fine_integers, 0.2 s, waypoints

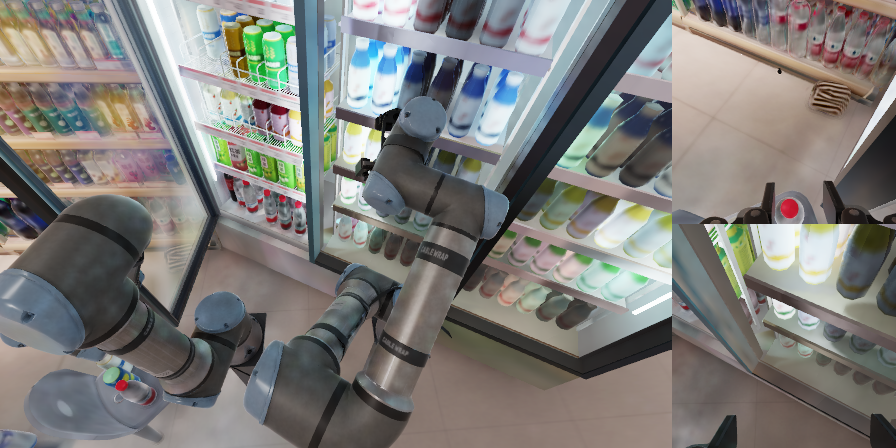R 263 -170 1104, 48 3 -88, 1 -100 -3, 88. L 99 696 772, 54 31 -78, 49 -87 0, 37. Camera -332 0 1666, 62 -6 -78, -5 -100 3
26311,-16969,110391,-30163,24,-7698,8758,9900,69626,77193,-27213,-7193,-9562,3660

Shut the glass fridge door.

26312,-16970,110390,-30163,24,-7697,8760,13128,71294,82343,-28092,-4246,-10667,1817
